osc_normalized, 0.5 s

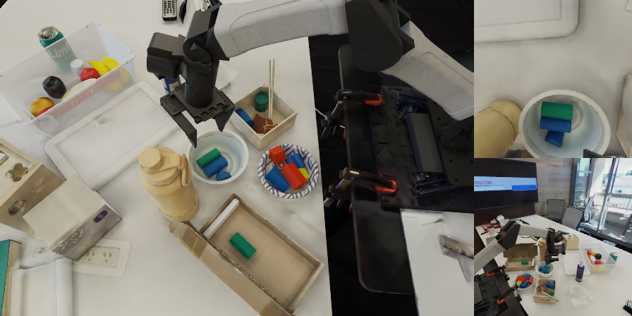R 510 -10 135, 17 3 -98, -70 -70 -15, 73. Camera 424 341 723, 3 -45 -89, -100 -7 0

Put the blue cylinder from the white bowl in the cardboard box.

[-0.021, 0.054, -0.057, 0.022, 0.044, -0.099, -0.96]
